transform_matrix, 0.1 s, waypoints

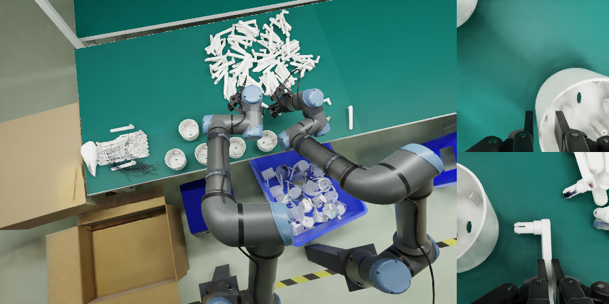R 788 -107 30, 35 35 -87, 70 -71 0, 7. L 729 19 54, 5 -4 -100, 71 -71 6, 21. Camera 287 215 1231, 26 -6 -96, -21 -98 0
right matrix: 0.620 0.702 0.352 0.788 0.611 -0.713 0.346 -0.107 0.493 0.001 -0.870 0.030; gripper: 0.007
left matrix: 0.707 0.706 0.047 0.729 0.707 -0.705 -0.045 0.019 0.002 0.065 -0.998 0.054; gripper: 0.021

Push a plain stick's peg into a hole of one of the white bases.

right matrix: 0.615 0.706 0.352 0.788 0.613 -0.708 0.351 -0.107 0.497 0.000 -0.868 0.033; gripper: 0.000
left matrix: 0.707 0.706 0.051 0.731 0.708 -0.705 -0.049 0.016 0.001 0.071 -0.997 0.052
